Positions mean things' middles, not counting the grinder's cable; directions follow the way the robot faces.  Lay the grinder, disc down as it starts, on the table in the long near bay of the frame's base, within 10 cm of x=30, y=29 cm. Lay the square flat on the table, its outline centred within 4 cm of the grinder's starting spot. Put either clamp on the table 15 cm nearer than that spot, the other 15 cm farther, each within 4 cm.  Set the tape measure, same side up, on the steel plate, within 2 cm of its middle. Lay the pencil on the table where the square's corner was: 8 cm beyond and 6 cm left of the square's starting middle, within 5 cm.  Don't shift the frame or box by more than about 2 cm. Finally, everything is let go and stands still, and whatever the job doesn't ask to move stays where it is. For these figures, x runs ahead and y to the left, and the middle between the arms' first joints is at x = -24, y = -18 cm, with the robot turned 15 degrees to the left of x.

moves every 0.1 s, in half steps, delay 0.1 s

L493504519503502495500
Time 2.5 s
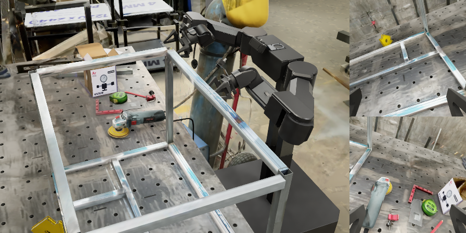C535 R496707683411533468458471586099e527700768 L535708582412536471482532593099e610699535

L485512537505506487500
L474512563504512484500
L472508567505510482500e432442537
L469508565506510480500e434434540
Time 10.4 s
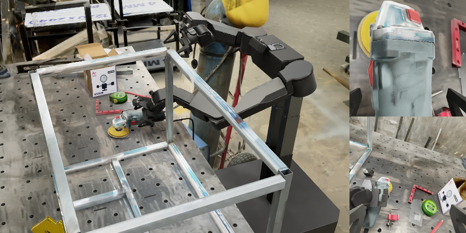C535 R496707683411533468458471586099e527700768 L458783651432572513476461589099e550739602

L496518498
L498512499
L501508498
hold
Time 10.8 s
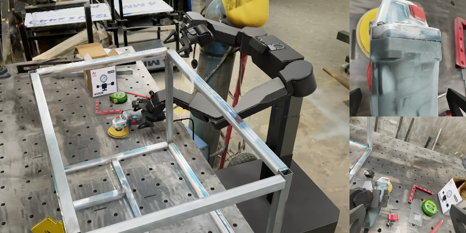C535 R496707683411533468458471586099e527700768 L457785651432572513476461589099e550740603

hold
hold
hold
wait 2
L500500500500498500460
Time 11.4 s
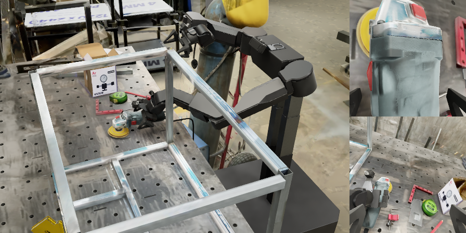C535 R496707683411533468458471586099e527700768 L457785651432572513476461589099e550740603

L500500500500498500460
L501500503500500500460
L501500503500500500460
L501500503500500500460
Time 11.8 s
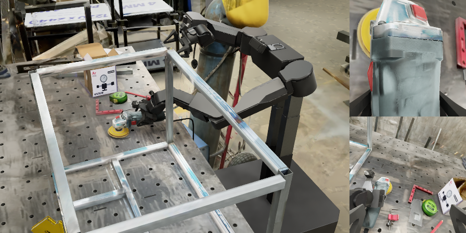C535 R496707683411533468458471586099e527700768 L457785651432572512475462589067e550740603

L500500500500500500460
L501484503
L501468503
L499446502
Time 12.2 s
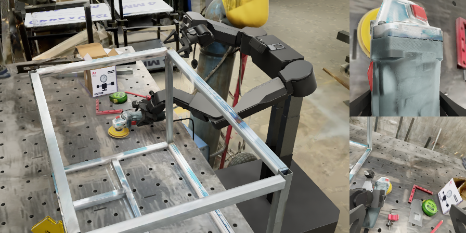C535 R496707683411533468458471586099e527700768 L458785651432573511474462589067e550740603

L498434499
L491418500501502507490
L486402506502504510490
L481406506502506514490
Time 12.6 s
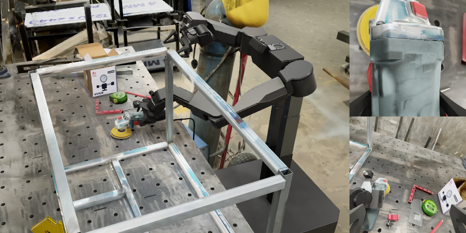C535 R496707683411533468458471586099e527700768 L461785650438578510469464588067e549738603

L476408508500506518490
L476410508499506520490
L474410507499506520490
L473410509502506519490
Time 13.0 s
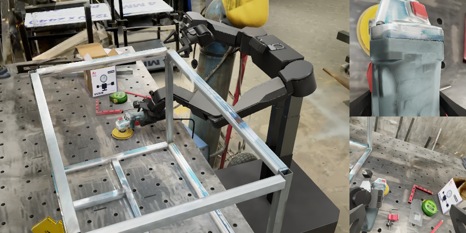C535 R496707683411533468458471586099e527700768 L461784650439578510469465588067e549737602

L473410509502506519490
L478422509501506516490
L488452510502504510490
L496488503
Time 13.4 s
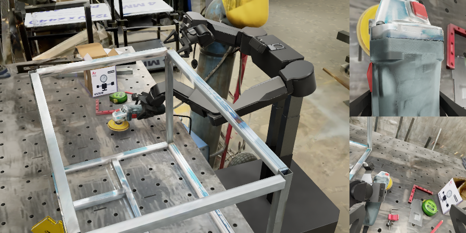C535 R496707683411533468458471586099e527700768 L458772651432573512475462589067e549733601

L500506496
L500508496
L500508496
L500508496
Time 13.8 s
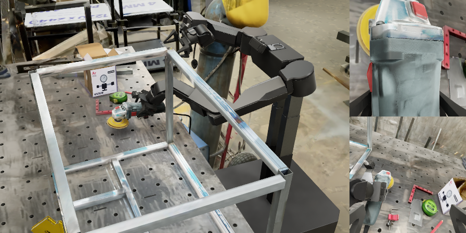C535 R496707683411533468458471586099e527700768 L458772651432573512475462589067e549733600

L521506499500504500490
L540506500500508500490
L565504513500516500490
L576502523500520500490
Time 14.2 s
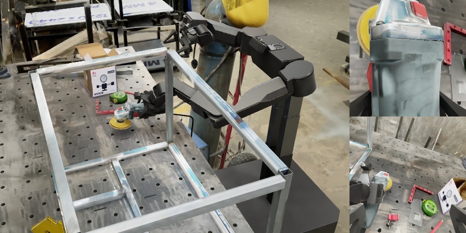C535 R496707683411533468458471586099e527700768 L464773649433573513476462590067e551735595

L581498535502524501490
L584496538501524503490
L586496538502524501490
L588500534502524501490
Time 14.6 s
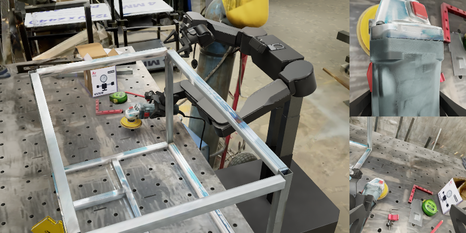C535 R496707683411533468458471586099e527700768 L478773652435573521488463592067e555738587

L559502526502516501490
L561504522503516499490
L569506515501516498490
L588504525501522498490
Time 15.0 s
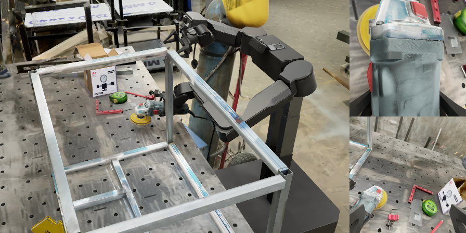C535 R496707683411533468458471586099e527700768 L489772654437573527497463593067e558739581

L562508523502516496490
L563506521504516497490
L572502517503516499490
L591504515503520499490
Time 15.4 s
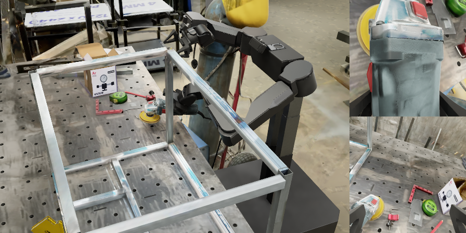C535 R496707683411533468458471586099e527700768 L500771656439573533506463593067e561740577

L565510513502514496490
L563508508502512496490
L570504500504512497490
L589502496504516497490
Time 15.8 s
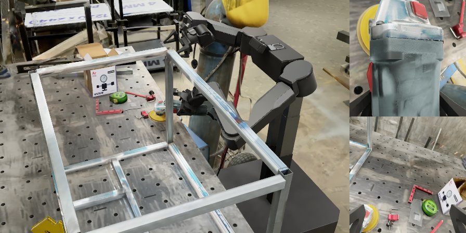C535 R496707683411533468458471586099e527700768 L511771656442572537513463592067e564741571

L565510500502510496490
L562508494502510496490e528520476
L566504485504510497490
L581500474505510498490
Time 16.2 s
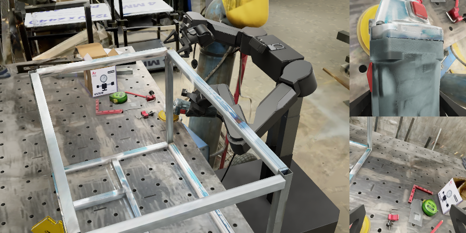C535 R496707683411533468458471586099e527700768 L523771652445573540518463591067e569742565

L555502481504504497490
L547498479
L553496471504504497490
L568496456504504497490
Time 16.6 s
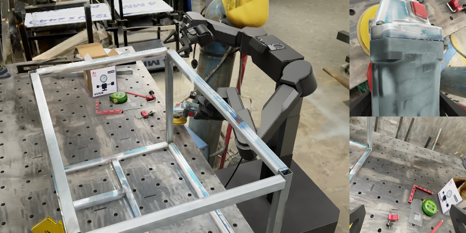C535 R496707683411533468458471586099e527700768 L531770646445572542520463591067e577742558

L549504467
L542504470
L546496467505502498490
L555496445
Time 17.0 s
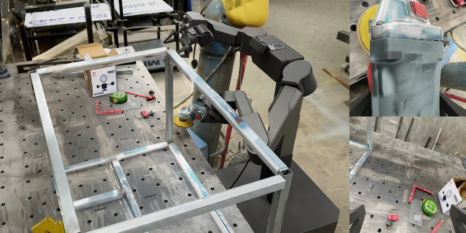C535 R496707683411533468458471586099e527700768 L538769637445572542520463591067e587740549

L538506457503496495490
L534506461503494495490
L540500462
L550498442504496497490
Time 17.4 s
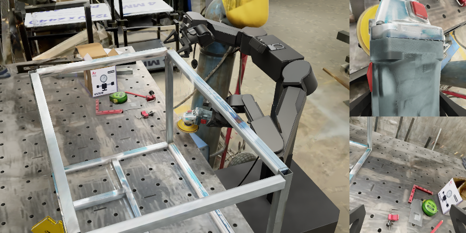C535 R496707683411533468458471586099e527700768 L544768628444572542519462590067e599738542

L535506450500492496490
L522508457502490496490
L519502458504492497490
L525504430503484495490
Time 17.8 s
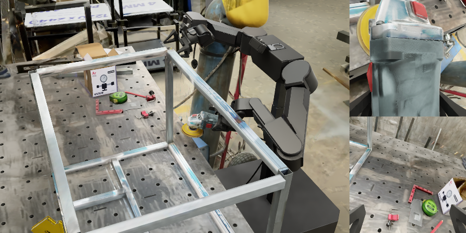C535 R496707683411533468458471586099e527700768 L548767618442572539514461591067e613734536

L517510441500486496490
L501512449502484496490
L486510448505480496490
L482512426503472495490
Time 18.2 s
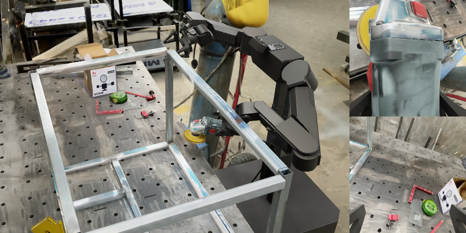C535 R496707683411533468458471586099e527700768 L549766608439572534505460592067e624731533

L469516412500464496490
L461520419501464494490
L467518442504474493490
L460516450505472496490
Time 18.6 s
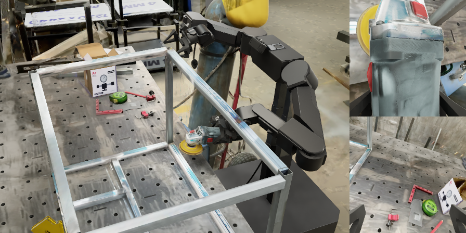C535 R496707683411533468458471586099e527700768 L543767592435573519484462591067e626731533

L450516452505470496490
L451514464506476496490
L453512460505474496490
L444508451503470499490
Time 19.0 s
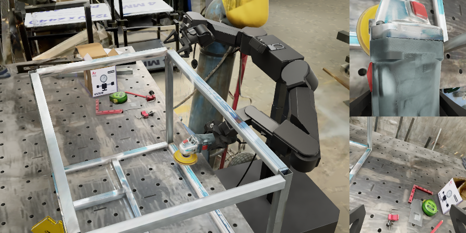C535 R496707683411533468458471586099e527700768 L535770584434575508466462586067e622735534

L446502456504474502490e464526513
L444496456504472502490
L441498449502470501490
L446504456503474499490
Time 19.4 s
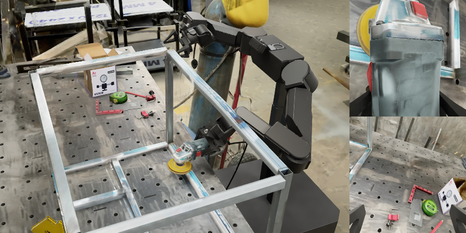C535 R496707683411533468458471586099e527700768 L526772575435576496450461577067e615739537

L443496453502472501490
L440492447501468503490
L441490452501474503490
L443492453502474501490
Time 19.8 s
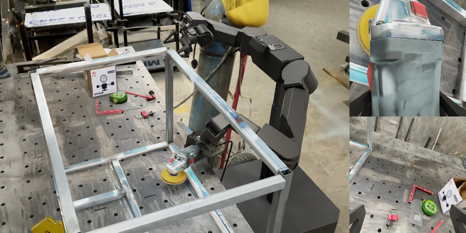C535 R496707683411533468458471586099e527700768 L516773567437576485437461567067e606742540

L442494446502468501490
L446494452501472503490
L446492452502472501490
L443492448502470501490
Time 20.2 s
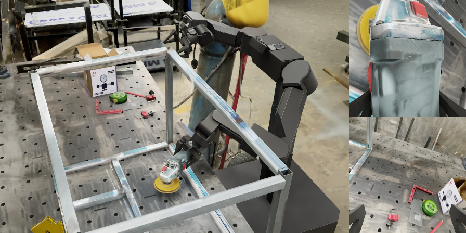C535 R496707683411533468458471586099e527700768 L508775559442578474425462554067e598744544

L446490452501472503490
L454488458501476503490
L460490464500480500490
L463490467500482500490
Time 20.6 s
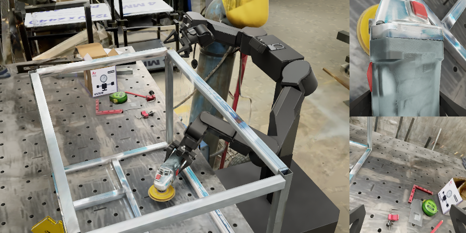C535 R496707683411533468458471586099e527700768 L500776552447578466418462542067e591745548

L469486473499484502490
L474484476498486504490
L481480481498492504490
L481476481498494504490
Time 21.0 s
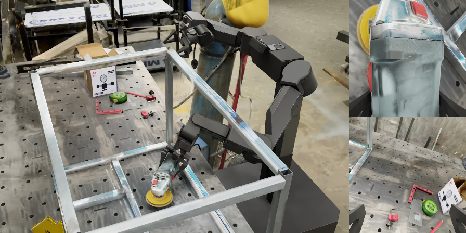C535 R496707683411533468458471586099e527700768 L496778549452579462413463534067e585745552

L479474480498492504490
L478474482497492505490
L477474484497492505490
L480476483498492504490
